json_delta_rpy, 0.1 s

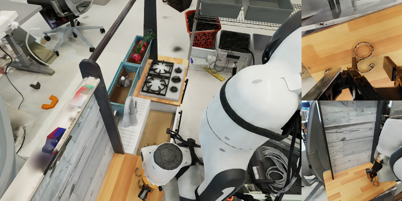R 535 160 146, 18 -3 -98, 22 98 1, 48. Camera 453 380 945, 19 -61 -77, -95 -30 0

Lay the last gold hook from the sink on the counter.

{"arm": {"position": {"x": -0.5, "y": 0.2, "z": -0.1}}}
